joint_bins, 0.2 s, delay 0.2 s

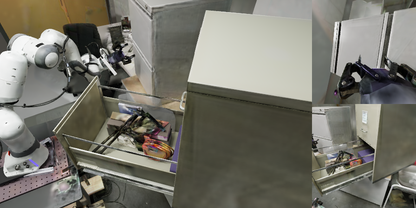R joints 28 37 13 -106 -136 84 56, 710 305 364, 86 -29 41, 40 -12 -91, 87. Camera 391 -798 1022, 28 64 -71, 91 -41 -1

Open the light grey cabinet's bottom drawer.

128 130 127 132 127 130 127 254
